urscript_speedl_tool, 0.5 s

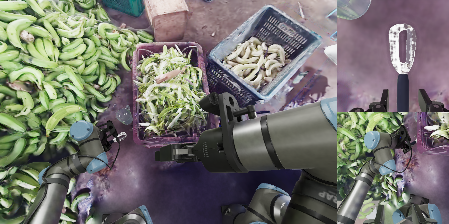R 6 372 18, -67 74 -4, 74 67 4, 39. L -313 875 121, 0 100 0, 52 0 -86, 43. Camera 925, 3 95 32, 100 -3 0

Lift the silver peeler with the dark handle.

speedl(in_tool([0.000, 0.000, 0.000, 0.00, 0.00, 0.00]), a=5) # right
rq_move(139) # right
speedl(in_tool([0.002, -0.001, 0.049, 0.00, 0.00, 0.00]), a=5) # left
rq_move(128) # left
